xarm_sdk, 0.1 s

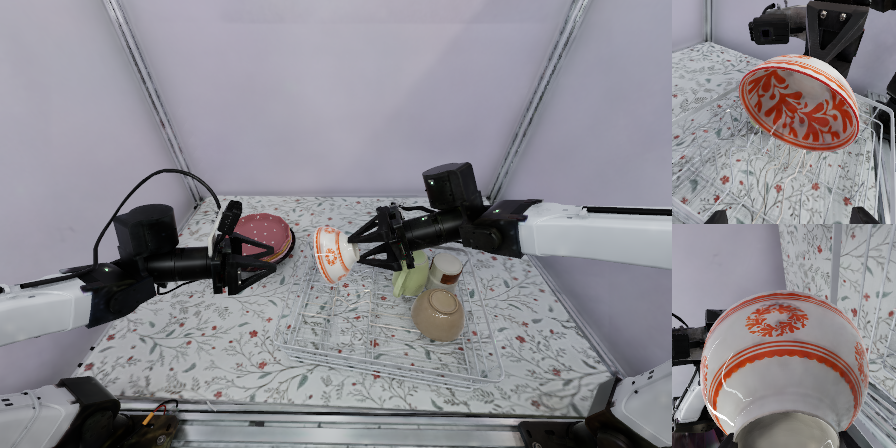R 247 -25 233, 1 93 -36, -12 -36 -93, 48. L 229 145 224, 26 -94 -20, -92 -31 24, 60. Camera -93 8 579, 77 2 -64, 2 -100 -1
right.set_servo_cartesian([247.2, -24.5, 232.8, -111.3, 6.3, -3.0])
right.set_gripper_position(435)
left.set_servo_cartesian([228.6, 144.8, 224.2, 129.0, -71.9, -22.1])
left.set_gripper_position(542)

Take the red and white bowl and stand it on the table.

right.set_servo_cartesian([261.4, -9.7, 270.1, -97.6, 0.9, 0.0])
right.set_gripper_position(35)
left.set_servo_cartesian([216.1, 133.9, 256.7, 123.5, -83.0, -18.1])
left.set_gripper_position(549)
